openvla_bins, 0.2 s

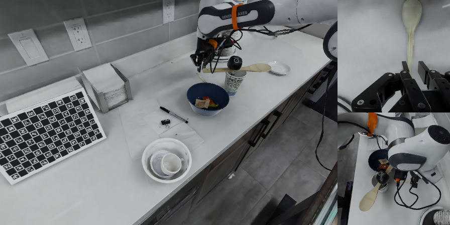R 167 -222 924, 0 70 72, -92 28 -27, 24. Camera 570, 1 -68 -73

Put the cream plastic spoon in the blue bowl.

128 134 135 128 128 130 69
